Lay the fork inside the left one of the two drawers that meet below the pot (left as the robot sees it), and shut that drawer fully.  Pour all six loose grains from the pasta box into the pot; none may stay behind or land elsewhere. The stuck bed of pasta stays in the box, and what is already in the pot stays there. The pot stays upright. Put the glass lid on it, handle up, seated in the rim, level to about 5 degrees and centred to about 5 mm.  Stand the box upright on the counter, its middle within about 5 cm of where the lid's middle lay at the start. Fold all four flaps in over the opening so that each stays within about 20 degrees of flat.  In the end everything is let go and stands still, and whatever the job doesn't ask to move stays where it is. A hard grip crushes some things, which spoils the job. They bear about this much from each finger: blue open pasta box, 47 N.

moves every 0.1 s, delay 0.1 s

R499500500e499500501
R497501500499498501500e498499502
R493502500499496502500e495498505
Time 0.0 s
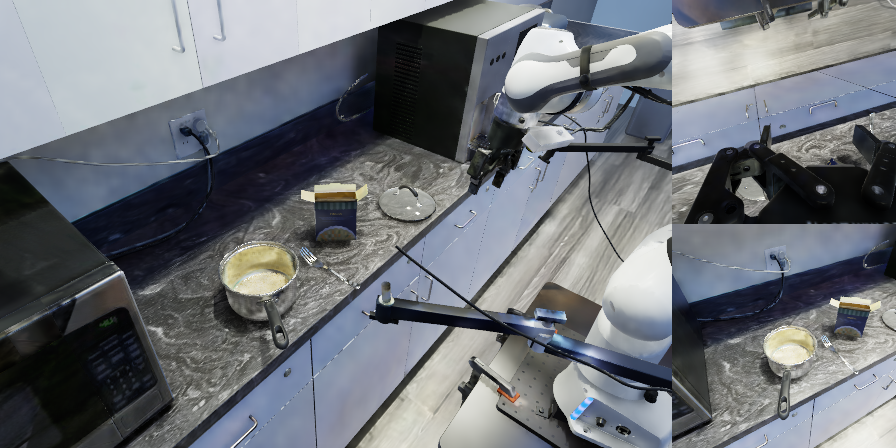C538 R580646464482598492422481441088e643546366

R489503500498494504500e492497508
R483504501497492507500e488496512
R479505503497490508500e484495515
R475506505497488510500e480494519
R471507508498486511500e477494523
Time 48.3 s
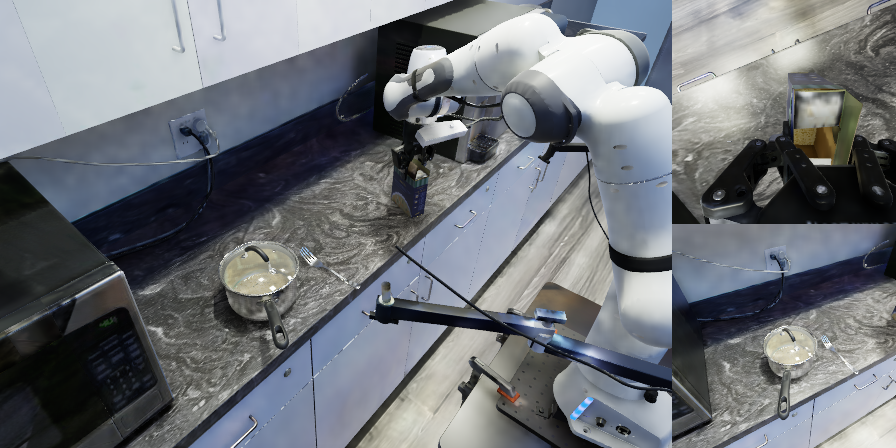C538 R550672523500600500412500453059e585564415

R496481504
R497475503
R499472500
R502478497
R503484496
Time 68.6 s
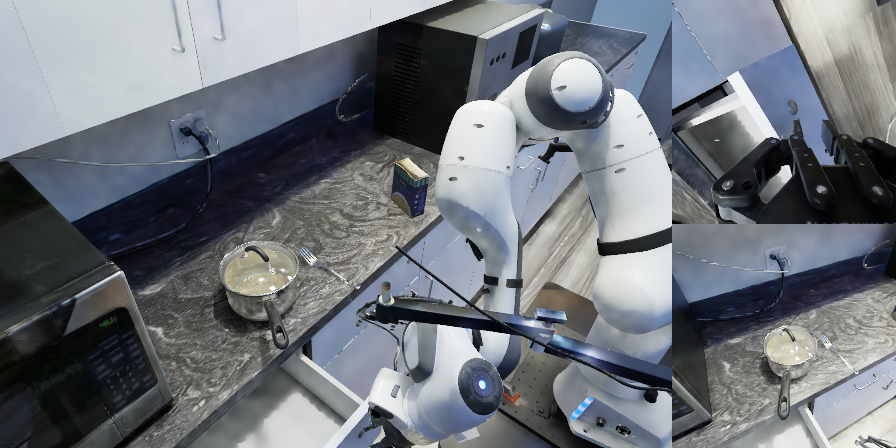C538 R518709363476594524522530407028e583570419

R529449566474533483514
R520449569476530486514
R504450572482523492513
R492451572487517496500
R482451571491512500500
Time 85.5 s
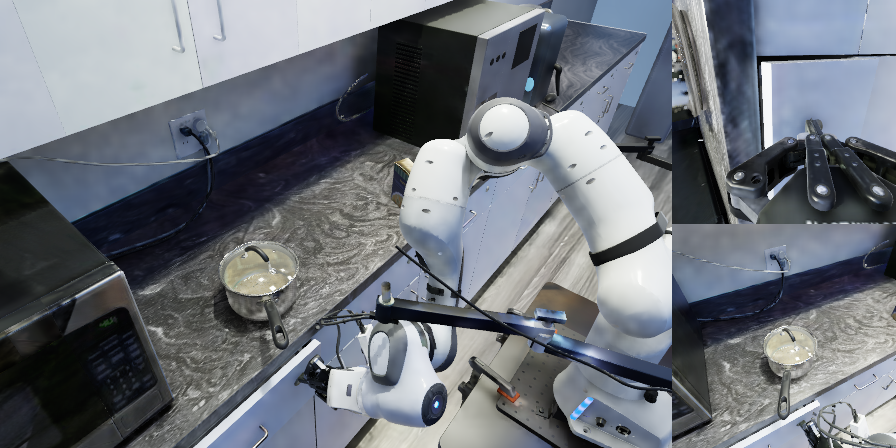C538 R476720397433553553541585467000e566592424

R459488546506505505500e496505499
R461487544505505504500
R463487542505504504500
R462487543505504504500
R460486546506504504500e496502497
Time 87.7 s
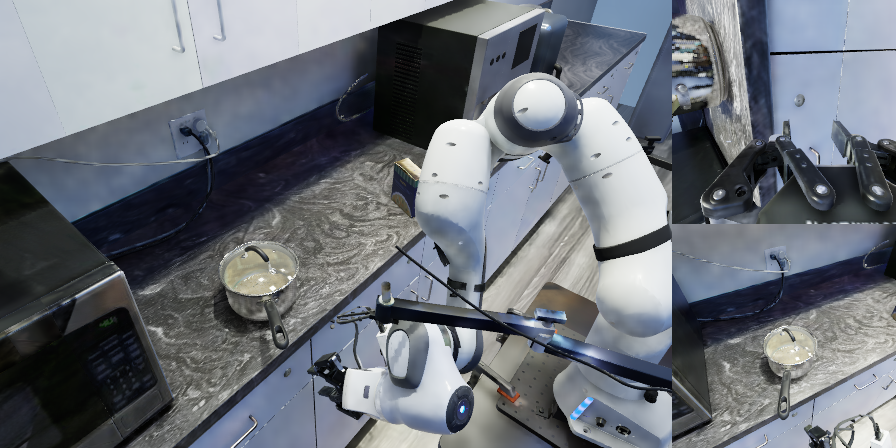C538 R487707387437556553542583462055e571580419

R512502504500502496500
R510502502499502496500
R507501501500501497500
R504500500
hold
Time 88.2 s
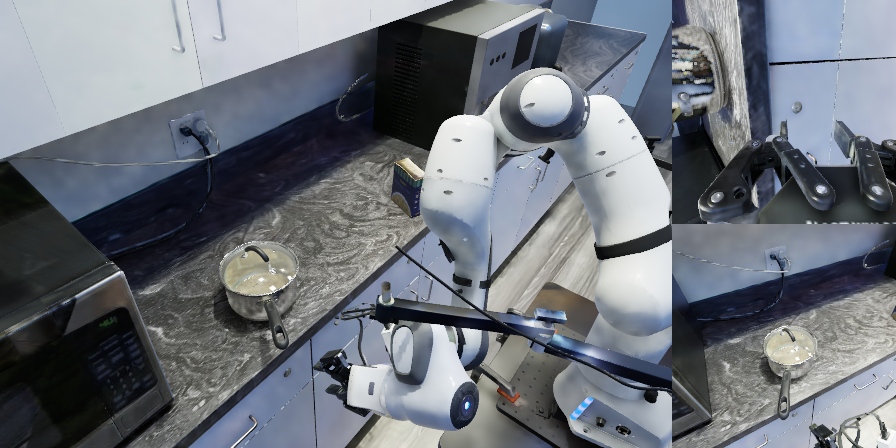C538 R490707388439558554543581461055e572578419

hold
hold
hold
hold
hold
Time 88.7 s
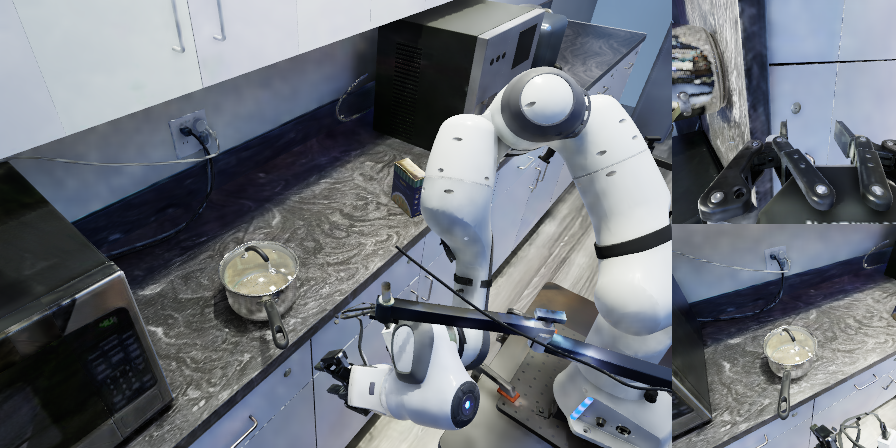C538 R490707388439558554544581462055e573578419

hold
hold
hold
hold
hold
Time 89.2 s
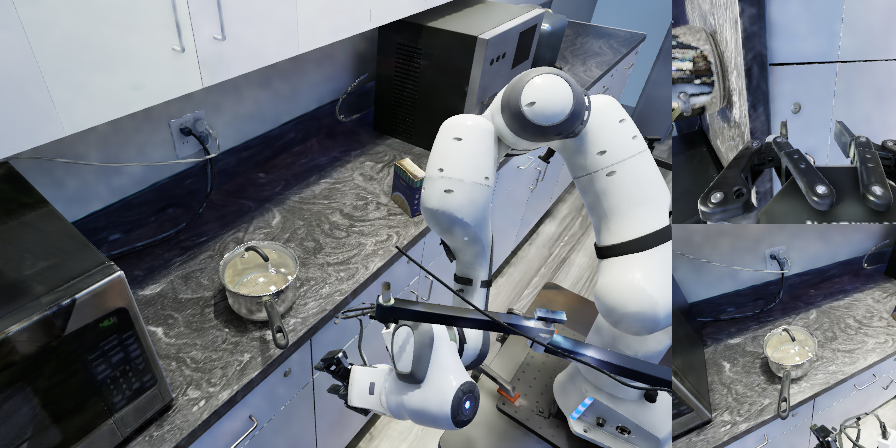C538 R490707388439558554544581462055e573578419

hold
hold
hold
hold
hold
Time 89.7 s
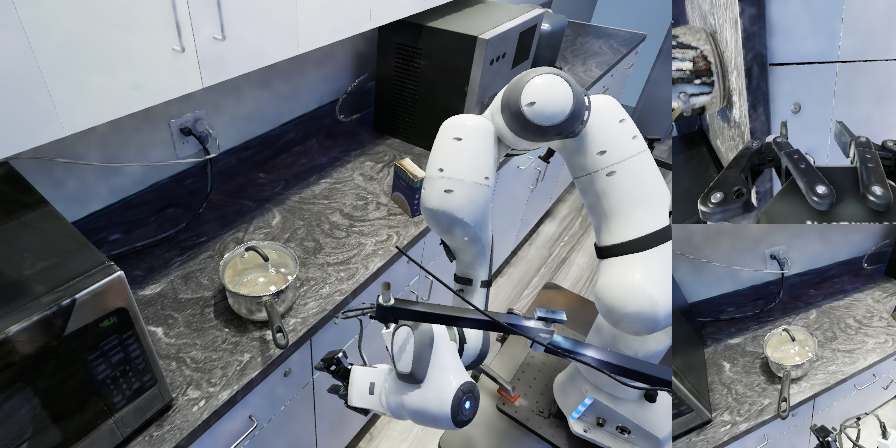C538 R490707388439558554544581462055e573578419

done
